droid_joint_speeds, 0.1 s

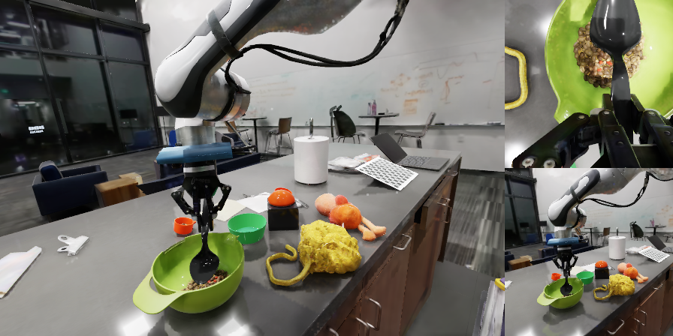R joints 6 13 12 -111 8 117 49, 532 198 134, -19 12 -98, 58 81 -2, 21. Camera 106 410 382, 74 -62 -26, -66 -75 -6

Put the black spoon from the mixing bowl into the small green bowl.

[-0.15, 0.28, -0.12, 0.62, -0.14, -0.46, -0.63, 1.00]
